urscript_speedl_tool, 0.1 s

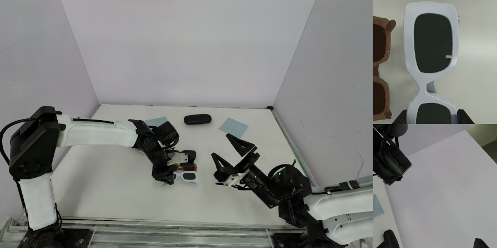R 112 398 352, -66 -25 70, 44 -89 10, 76. L -53 603 387, 35 94 -4, 4 -6 -100, 45. Camera 679, 1 66 76, 100 -1 0

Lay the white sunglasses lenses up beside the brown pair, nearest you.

speedl(in_tool([-0.003, 0.010, 0.002, -0.04, -0.03, -0.02]), a=5) # right
rq_move(50) # right
speedl(in_tool([-0.019, 0.005, 0.031, 0.05, -0.02, 0.09]), a=5) # left
rq_move(161) # left
